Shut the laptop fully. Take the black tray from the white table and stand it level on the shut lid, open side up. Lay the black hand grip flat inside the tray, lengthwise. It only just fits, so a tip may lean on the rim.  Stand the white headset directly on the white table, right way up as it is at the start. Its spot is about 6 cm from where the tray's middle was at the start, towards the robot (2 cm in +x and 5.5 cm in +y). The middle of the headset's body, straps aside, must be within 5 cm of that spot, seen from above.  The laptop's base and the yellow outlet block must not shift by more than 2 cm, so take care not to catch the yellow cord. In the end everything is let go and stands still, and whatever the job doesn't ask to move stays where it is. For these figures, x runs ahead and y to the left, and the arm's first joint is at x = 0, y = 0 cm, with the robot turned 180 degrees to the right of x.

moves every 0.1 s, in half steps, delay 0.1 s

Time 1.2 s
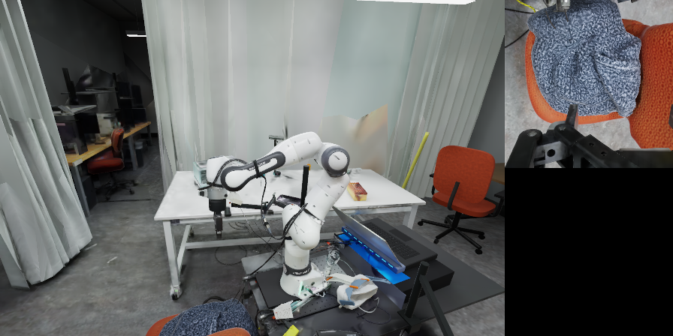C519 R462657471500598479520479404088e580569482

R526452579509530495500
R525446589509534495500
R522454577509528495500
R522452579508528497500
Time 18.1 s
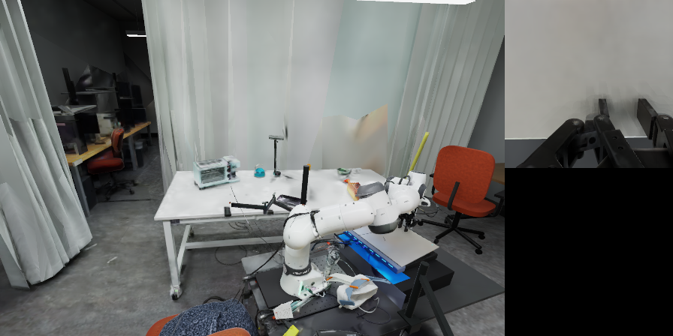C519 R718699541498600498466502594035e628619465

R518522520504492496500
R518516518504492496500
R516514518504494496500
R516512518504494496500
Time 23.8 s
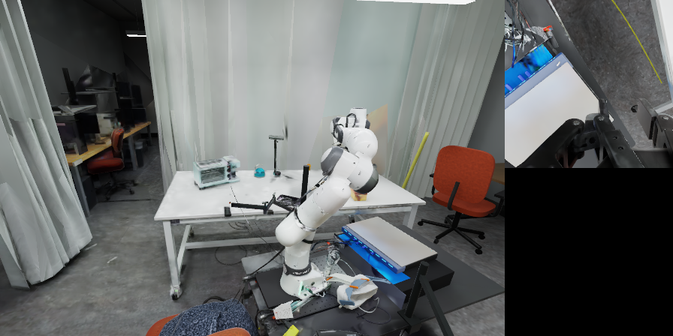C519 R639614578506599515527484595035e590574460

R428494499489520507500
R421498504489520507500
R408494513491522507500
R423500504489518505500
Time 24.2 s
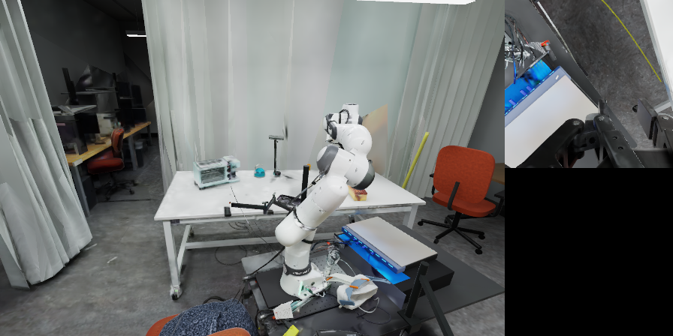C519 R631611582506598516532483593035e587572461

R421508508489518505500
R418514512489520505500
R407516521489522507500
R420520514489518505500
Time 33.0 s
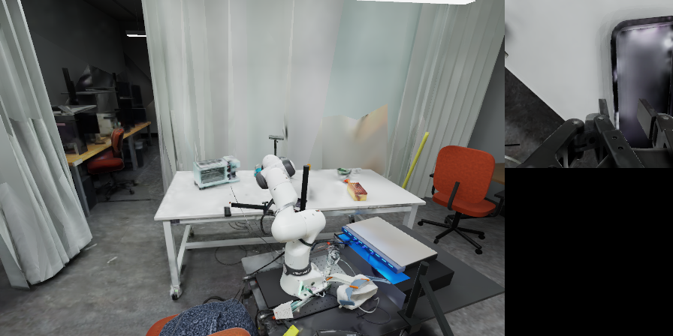C519 R564710669513597520553476581035e530612544

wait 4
R527508491500492500500
R554514481500484500500
R566516481500480500500
R559538496502484502500
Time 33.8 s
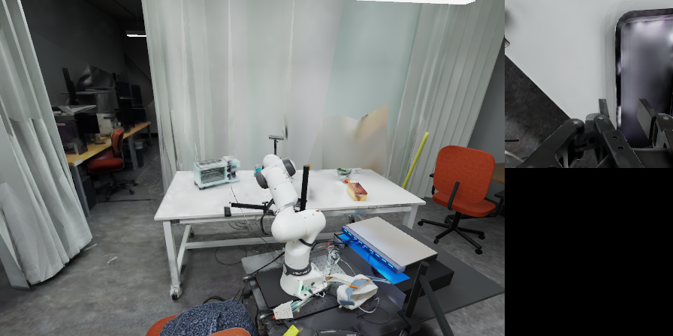C519 R569712666513597519549477584035e532612544

R539562512504490502500
R516568522506492503500
R507570531508494501500
R506568535508496499500
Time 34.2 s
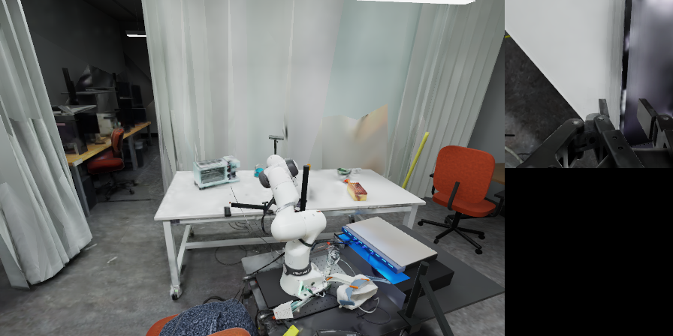C519 R573718664511598518546479586035e534613545

R508560539508498499500
R510556541508498499500
R510540541508498499483
R510528539508498499483
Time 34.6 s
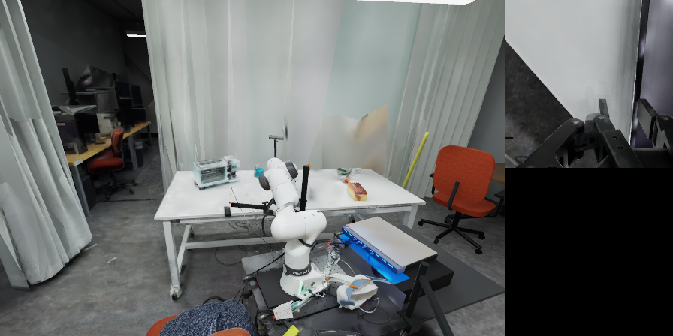C519 R573724665512598518546478586031e535616547

R509528533506498501486
R505530527
R504532524
R504532521
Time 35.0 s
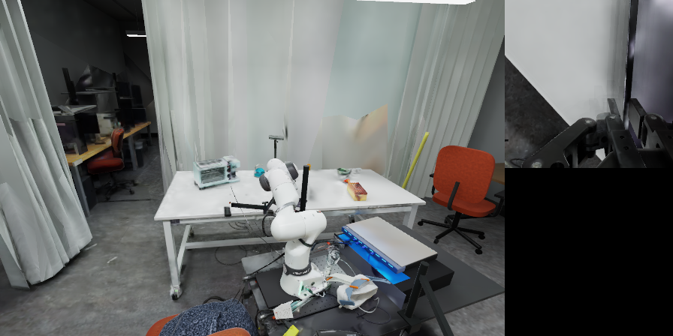C519 R574724668511597520546477586018e535618547

R503532514
R501532510
R501530506
R500500500
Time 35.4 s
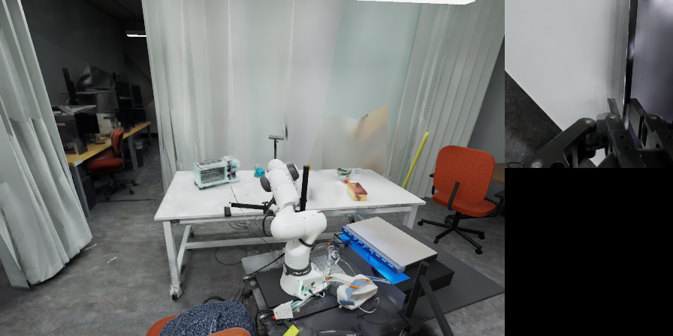C519 R574724669511597521546476586018e536619548

hold
R500498498
hold
R502494502500500500515
R502490504502500498515
R503498508504500498512
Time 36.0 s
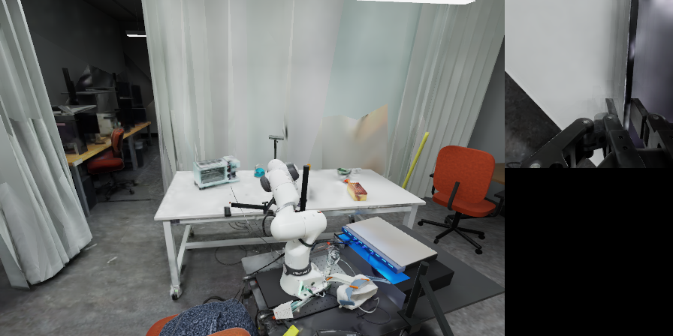C519 R574724669511597521546476586026e536619548

R505494515506500497500
R504492519508500497500
R502486518508498497500
R502486520508498497500
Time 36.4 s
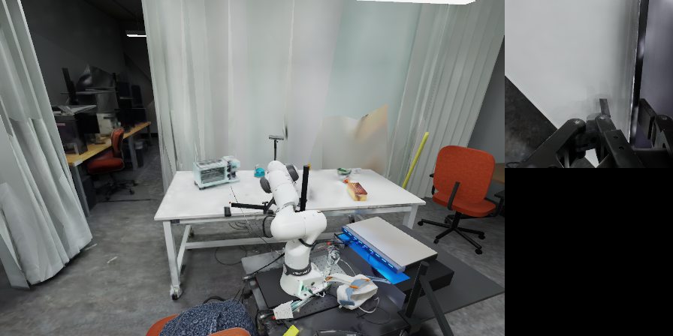C519 R575728669512597521545475586033e536621549

R502486520510498497500
R502488522511498495500
R502490520511498495500
R501490514506498497500
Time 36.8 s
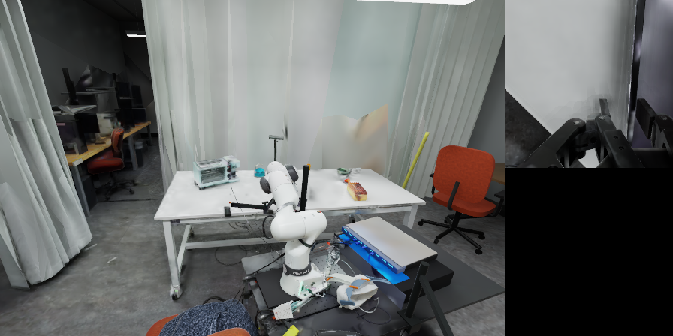C519 R576728670513596524545472585033e536622549

R501490510
R500500500500500500500
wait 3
R500498502
R499496506502500498500
R499494508
R499492510504498498500
R499492510504498498485
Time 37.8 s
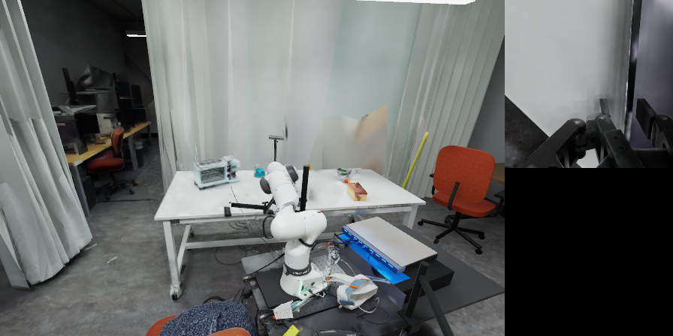C519 R576728671514596525545471585033e536622549

R499492510504498498485
R499492510504500498488
R501490510
R501488508
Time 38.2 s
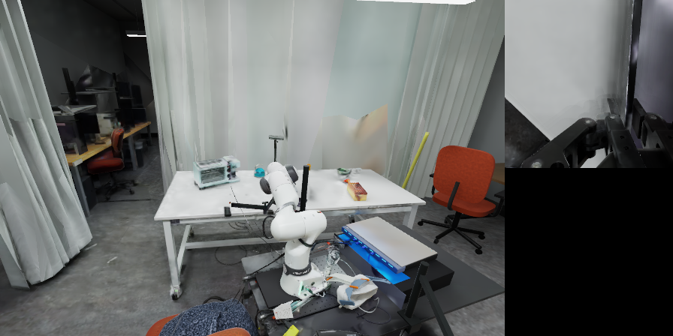C519 R576729671514596526545471585018e536623549

R499488508
R499488508
R499488506
R499488506
R500490504
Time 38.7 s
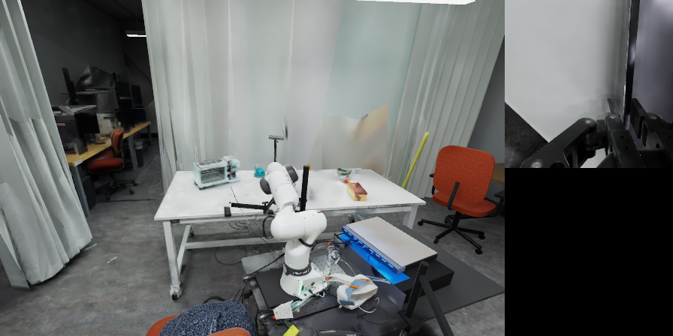C519 R576729672514595527544470584018e536623549

R500490502
R500492500500500500483
R502494498500500500483
R502496496500500500487
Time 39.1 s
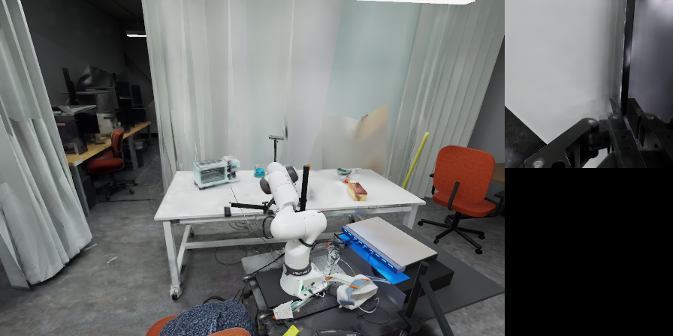C519 R575728673514595527544469584009e536623549

R502496496500500500492
R502496496500500500492
R502496496500500500492
R502496496
R500496496
R498498496
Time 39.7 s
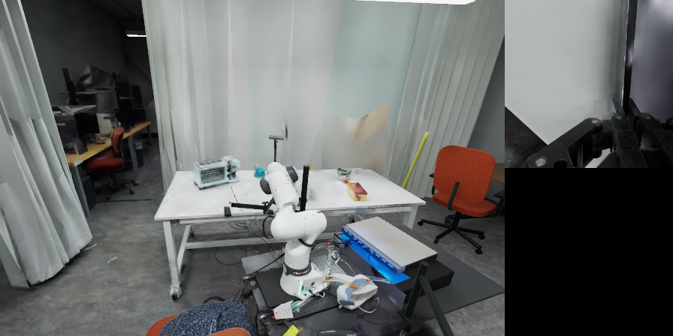C519 R576728673514595527544469584009e536622549

R498498496
R498472496
R498446496
R495408487
R492380477
R488362463
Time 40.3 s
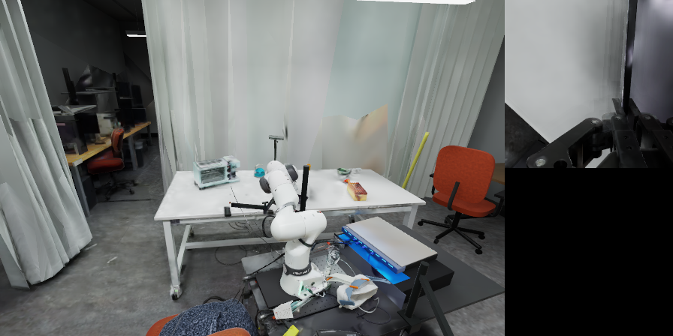C519 R577719674516594530544466583009e535618547

R487352450494500501492
R489394453492500501492
R490440459492498501492
R495482467490498499492
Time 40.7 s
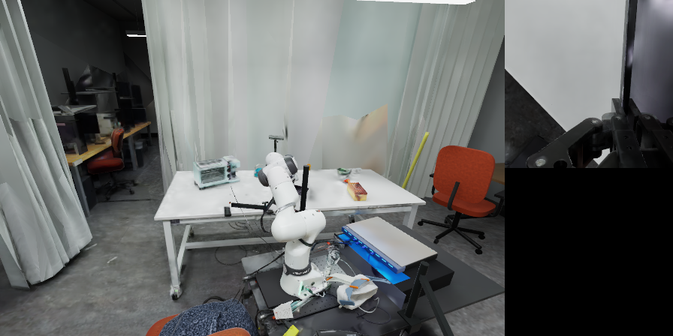C519 R575701671514594531545466583009e533608543

R501504474490498497492
R504508480492498495492
R501504486492498495492
R499498492
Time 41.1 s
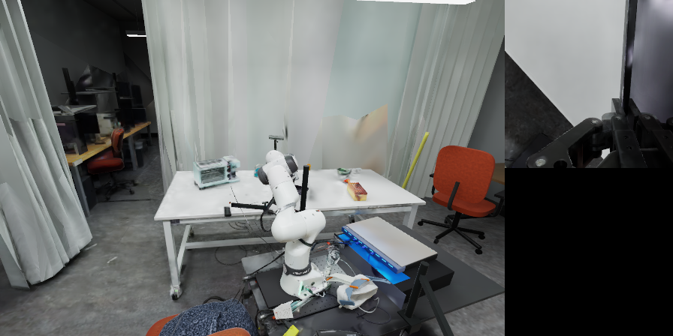C519 R575701668514595528544468584009e532605541

R496496496
R498494500
R498494502
R500496502
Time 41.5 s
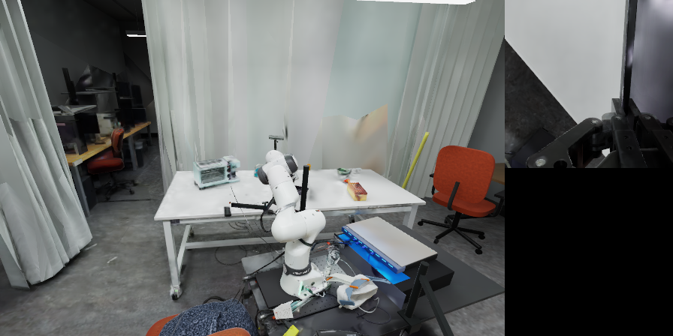C519 R575700668515595527542469585009e532605541

hold
hold
hold
hold
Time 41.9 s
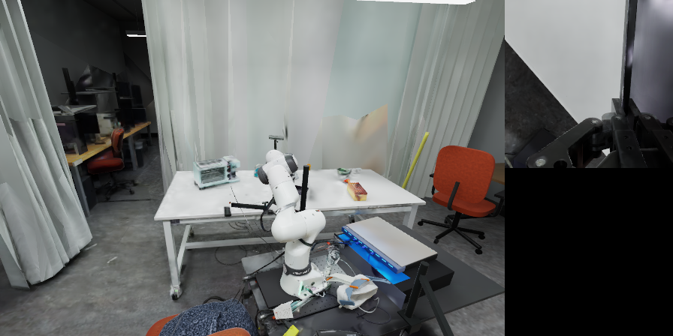C519 R575700667515595527544469585009e532604540

R499454486
R497408470502498502492
R495366453
R490342437502496504492
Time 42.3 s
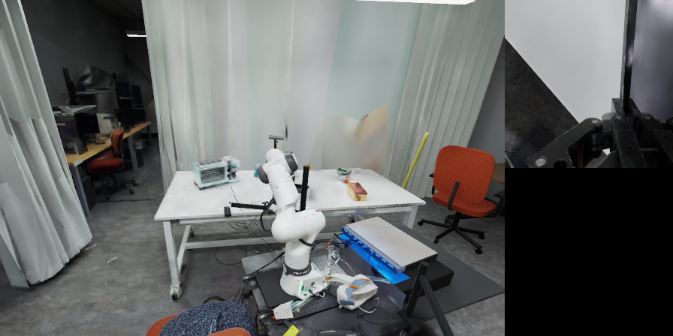C519 R576691667516595528543468585009e532599537

R488338424500496504492
R486344418499494506492
R485354414499496506492
R485362412499496508492
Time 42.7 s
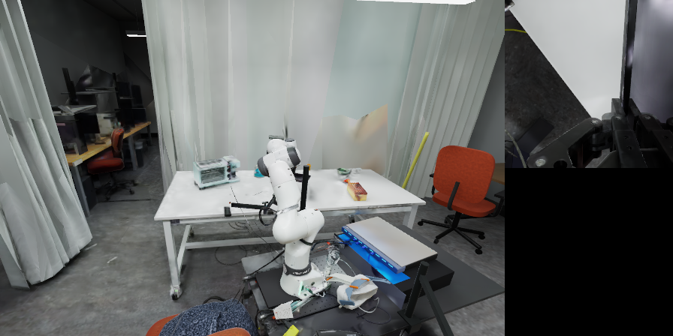C519 R575668660515595528542468585009e533588527

R483368408499496508492
R482370406499496508492
R480372401499496510492
R478374397499496512492
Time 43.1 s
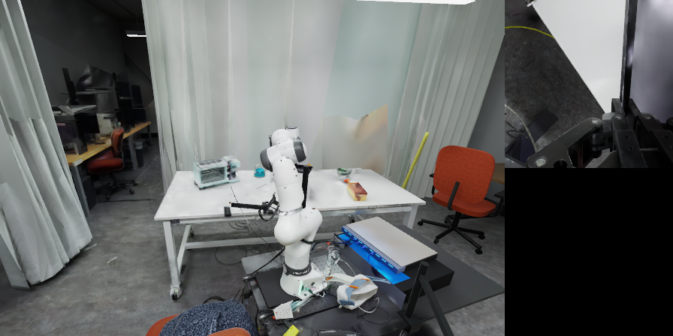C519 R575644646514595527541469586009e538575511

R477374395499496512492
R475374395501496514492
R472376397501496514492
R470378398500494516492
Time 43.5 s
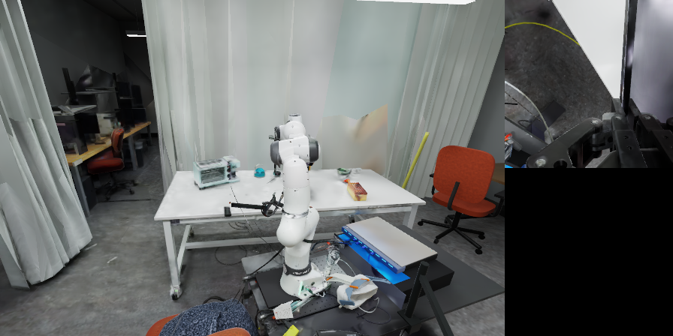C519 R576623631513596526542471586009e550567495

R482388404500496516492
R493394409503498514492
R512412421503502510492
R527428432503506506492
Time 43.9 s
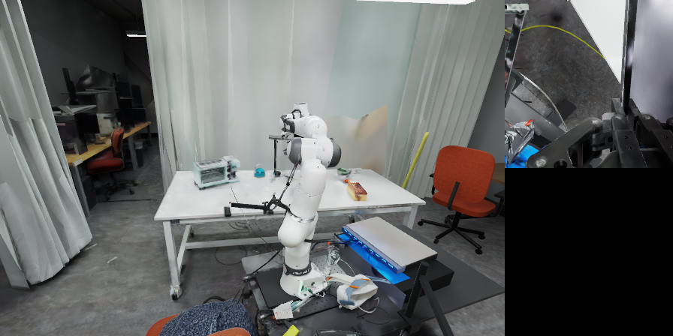C519 R578608617508597525545474586009e565565482

R529448449504506504492
R541468458502508502492
R548480463502510500492
R556488464500512498492
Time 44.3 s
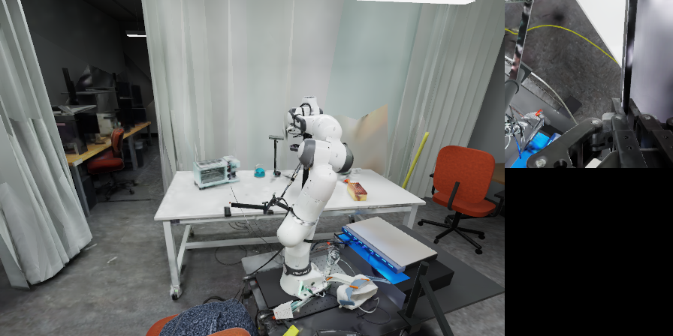C519 R586601609507597525550475583009e573566475

R534494477502508498492
R536498480502506498492
R542502478502508498492
R555504473500510498492
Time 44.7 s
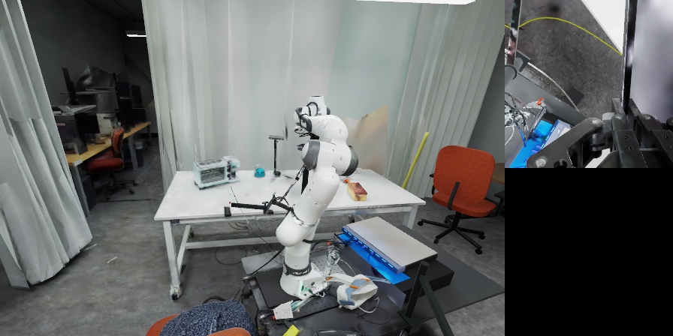C519 R597600602511596524556474579009e576567471

R544504478500508498492
R546502479502508498492
R550502479502510498492
R561504476502512496492
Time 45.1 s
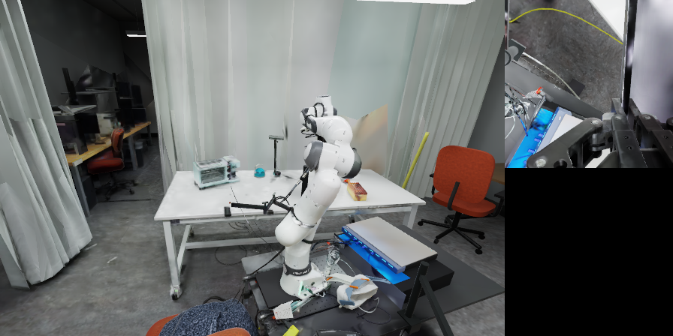C519 R608600597514596523561473574009e577568467

R546504483500508498492
R550506481500508498492
R552508481500510498492
R565510477500512498492
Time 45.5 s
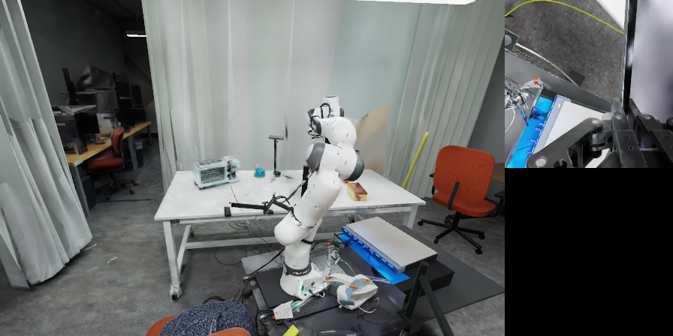C519 R618600592516596522566473570009e578568465

R548510485502508498492
R548516483502508498492
R548524481502508498492
R555530477502508498492
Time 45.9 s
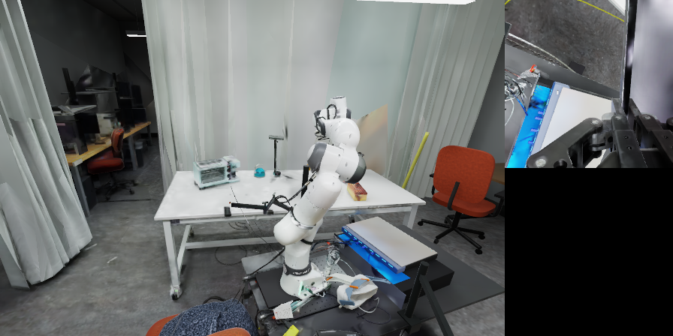C519 R629602585519596520571472565009e579569462

R557542474502508498492
R555550475504508496492
R551556477506508497492
R529542493506502499492
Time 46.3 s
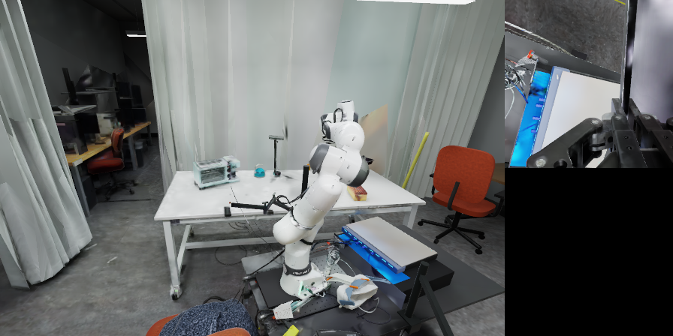C519 R640608577522596516576473559009e580570457

R523548494508502499492
R523554492508502499492
R528566485506502497492
R521558490506500499492
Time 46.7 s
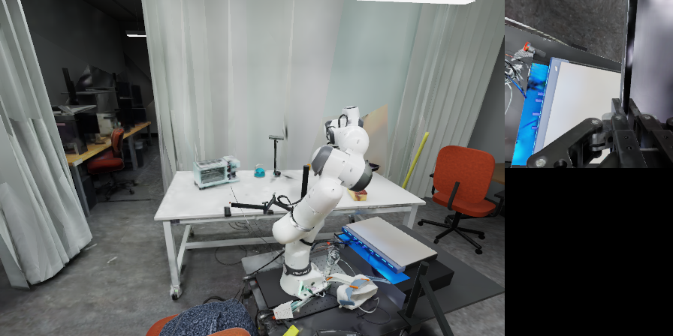C519 R646615571523596515578472556009e581571453

R521562490506500499492
R523564488508502499492
R528570483508502499492
R521560488508502499492
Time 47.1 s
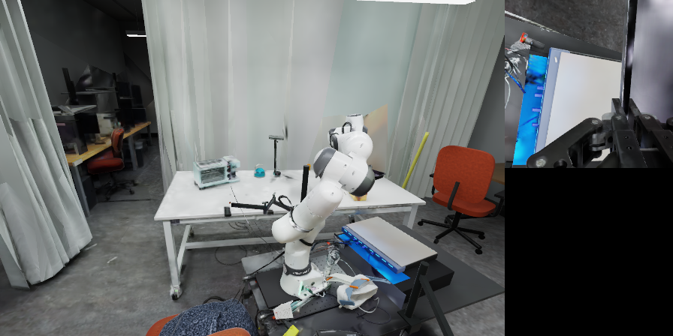C519 R651624565524596514580472553009e581573448

R522562486508502499492
R524564486506502499492
R528570481506502499492
R523560488506500499492
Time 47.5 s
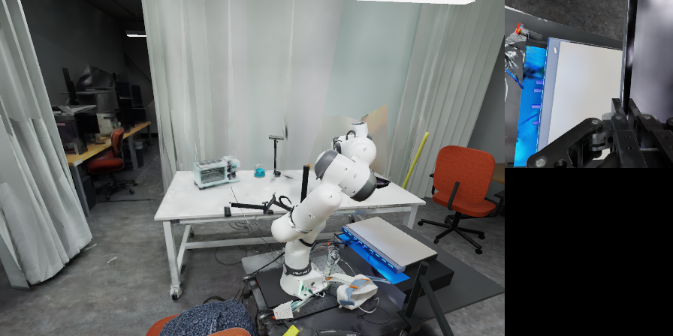C519 R656633558525596513582472550009e581574444

R526562487506502499492
R526564485508502499492
R532570481506502497492
R526560487506502499492
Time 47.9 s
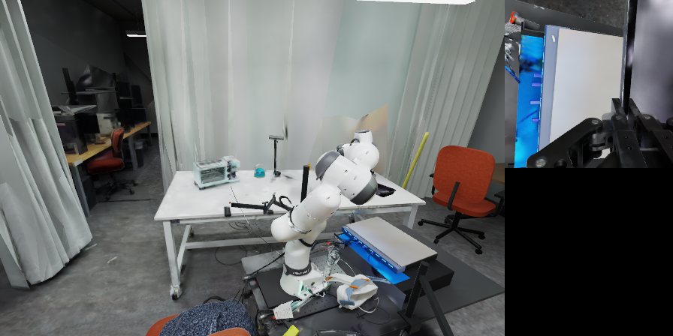C519 R660641553525596512583472548009e581575442

R526560485506502499492
R528562485506502499492
R532568479506504497492
R528560485506502497492
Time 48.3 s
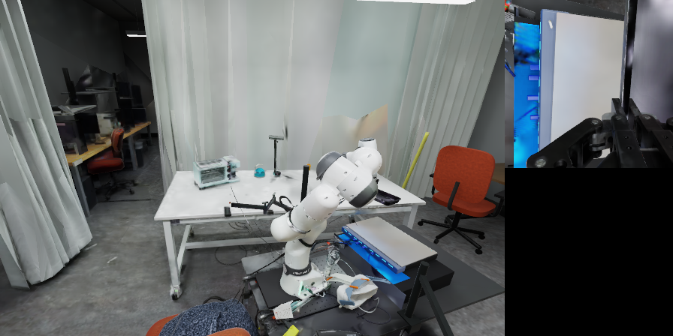C519 R666652546526596511585472544009e581576440

R530562483506504497492
R532562481506504497492
R539568476504504496492
R532558481504504496492
